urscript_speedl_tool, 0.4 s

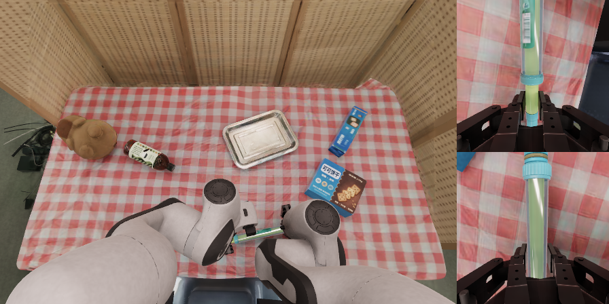R 191 836 57, 0 100 0, 19 0 -98, 25. L -2 837 23, 4 96 -27, 18 -28 -94, 17. Camera 884, 0 93 36, 100 0 0

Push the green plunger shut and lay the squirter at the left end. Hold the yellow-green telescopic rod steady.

speedl(in_tool([-0.006, -0.001, 0.000, 0.00, 0.00, 0.02]), a=5) # right
rq_move(111) # right
speedl(in_tool([0.002, 0.000, 0.000, 0.00, 0.00, 0.00]), a=5) # left
rq_move(255) # left
